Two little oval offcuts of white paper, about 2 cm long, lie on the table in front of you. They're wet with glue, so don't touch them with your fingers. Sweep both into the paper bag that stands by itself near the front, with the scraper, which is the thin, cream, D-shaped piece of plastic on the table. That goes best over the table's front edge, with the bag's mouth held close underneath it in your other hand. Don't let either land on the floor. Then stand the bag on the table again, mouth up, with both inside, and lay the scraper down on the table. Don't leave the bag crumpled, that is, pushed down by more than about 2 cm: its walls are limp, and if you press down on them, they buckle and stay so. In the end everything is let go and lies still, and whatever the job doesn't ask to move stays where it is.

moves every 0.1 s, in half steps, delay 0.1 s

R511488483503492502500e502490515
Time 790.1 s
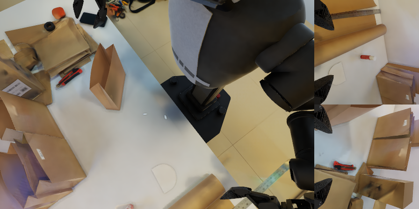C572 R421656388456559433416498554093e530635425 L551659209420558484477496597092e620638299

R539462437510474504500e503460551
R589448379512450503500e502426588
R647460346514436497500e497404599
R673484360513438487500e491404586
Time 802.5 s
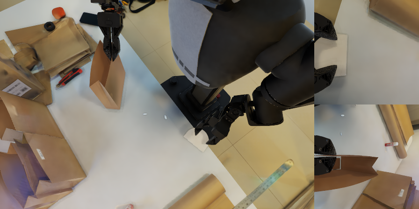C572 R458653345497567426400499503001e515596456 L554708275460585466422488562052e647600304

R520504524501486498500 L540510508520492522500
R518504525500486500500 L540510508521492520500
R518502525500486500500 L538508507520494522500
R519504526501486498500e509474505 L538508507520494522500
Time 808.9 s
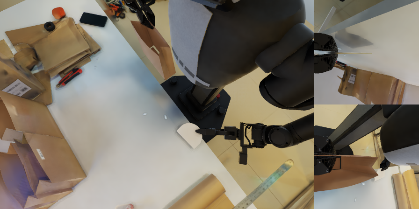C572 R497649381554566447420520443001e527569457 L547705284406533510465409476002e645609290

L498496499
hold
hold
hold
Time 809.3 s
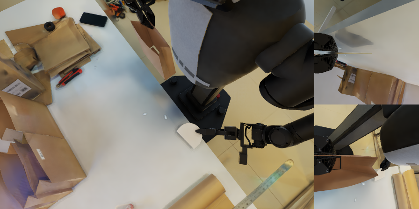C572 R497649381554566447420520443001e527569457 L546704284406533510466409476002e645609290

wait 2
R504512500 L493498500502502497498
R508522498 L486498503501504494498
R511526497 L483498504501504494498
R512528496 L484498507504504493498
R512528496 L484498507504504493498
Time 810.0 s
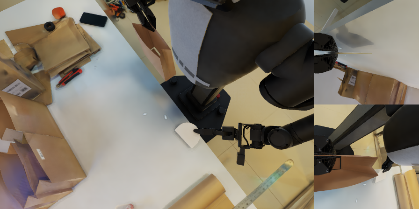C572 R499654381554566447420520443001e526570457 L543704285408537513461412475002e645608289

R512526496 L483496504503504495498
R511528497 L482496503503504495498
R511528497 L482498503503504495498
R513526494 L482498503503504495498
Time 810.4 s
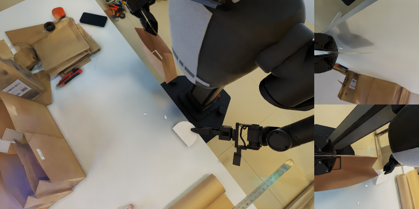C572 R501660380554566447420520443001e524572457 L540703286410540517457414473002e645609288

R512524491 L482498503503504495498
R512524491 L481496505503504495498
R514526492 L481496505501504494498
R514526492 L482496506503504495498
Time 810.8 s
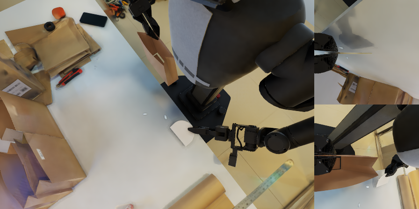C572 R503665379554566447420520443001e523574458 L537703287412544520452417472002e644609286

R514524490 L481496505503504495498
R515522488 L482498506503504495498
R516522486 L481496505503504495498
R516524486499500502500 L482498506503504495498
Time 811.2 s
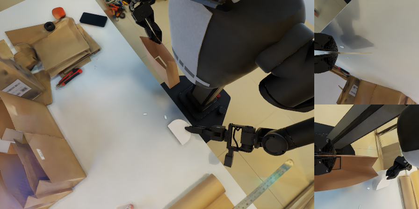C572 R506669377554566447420520443001e521576458 L534702288415547524448420471002e643610285

R514524485 L481498505503504495498
R516522486 L481498505503504495498
R516522486 L481496505503504495498
R516522486 L481498505501504494498
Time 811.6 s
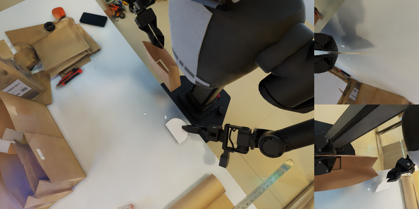C572 R508674374553566447420519443001e519579458 L530702289418550527444423471002e642612283

R514520485 L482498503501504494498
R514520485 L481496505503504495498
R517522484497498501500 L481498505503504495498
R517522484e499522497 L481498505503504495498
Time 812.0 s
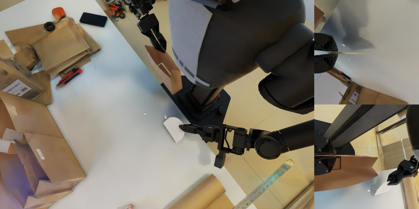C572 R511679371553566447420518443001e517582458 L527701290421553531440426471002e641614281

R516522486e501522498 L482498503503504495498
R514522485 L481498505503504495498e490516501
R515522483 L481498505503504495498e490516501
R515520483 L481496505503502495498
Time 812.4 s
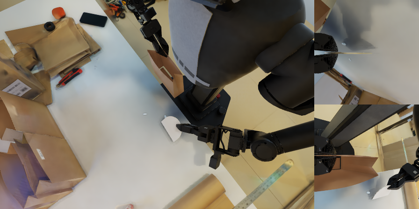C572 R514683368553566446420518443001e516585458 L523701290424555535436429471002e639617280

R516520486499500502500 L481496505503502495498
R516522486 L481496505503504495498
R517522484 L481498505503504495498
R515522483 L481498505503504495498
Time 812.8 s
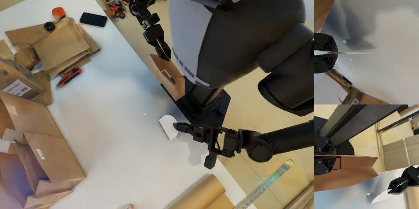C572 R517687365552566446420517443001e515589458 L520700291427557538432433470002e637619279

R514522485 L482498506503504495498
R516522486 L481496505503504495498
R517522484 L481498505504504493498
R515520483499500502500 L481498505503504495498
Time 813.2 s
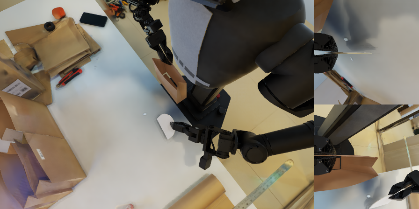C572 R520692363552566446420517443001e513593457 L516700292431559541428437470002e635622277

R514520485 L482496503501504494498
R516522486 L482498506501504494498
R514522485 L480496506503504495498
R515522483 L481498505503504495498
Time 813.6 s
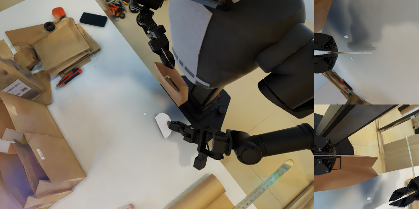C572 R522696360552566446420516443001e513597456 L513699293435562545425441471002e632625275

R515522483 L479496503503504495498
R515522483497500501500 L481498505504504493498
R513522482 L481498505503502495498
R515520483 L481498505503502495498
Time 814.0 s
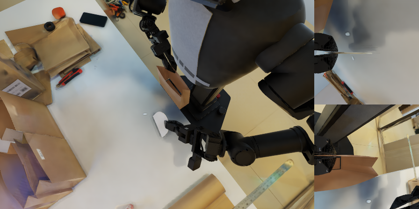C572 R525701357552566445420515442001e513601454 L510699294439563547421445472002e628629273

R513520482 L482498506504504493498
R515520483 L481496505503504495498
R515522483499500502500 L481498505503504495498
R515522483 L482498506503504495498
